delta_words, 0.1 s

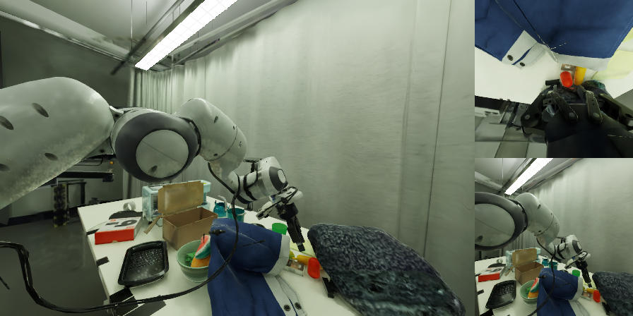R 251 341 605, 40 91 -15, 36 -1 93, 56. Camera 456, 0 4 100, 100 -3 0

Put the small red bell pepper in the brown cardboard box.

R right 19 down 28 near 2 cw 2 tipright 1 close 1
